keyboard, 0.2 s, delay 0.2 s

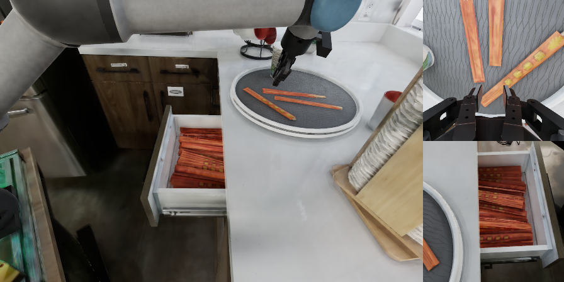R 219 297 618, -11 96 27, -24 24 -94, 31. Camera 407, 2 69 73, 100 -3 0

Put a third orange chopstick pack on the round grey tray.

> a3 f1 s3
